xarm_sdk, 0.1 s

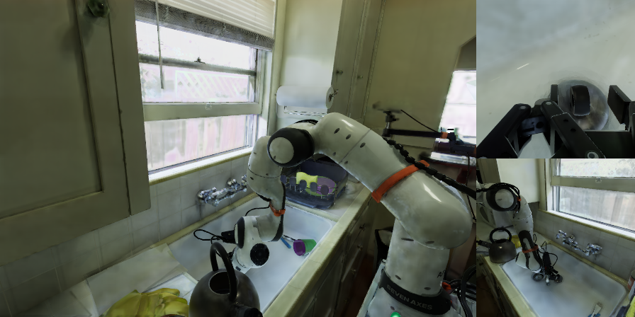R 616 -44 -124, 70 -37 -61, -49 -87 -2, 56. Camera 13 621 609, 64 -72 -28, -74 -67 3
arm.set_servo_cartesian([615.8, -43.9, -123.5, -178.5, -52.2, -30.2])
arm.set_gripper_position(534)

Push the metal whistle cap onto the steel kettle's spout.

arm.set_servo_cartesian([619.2, -43.8, -134.5, -180.4, -50.8, -27.7])
arm.set_gripper_position(153)
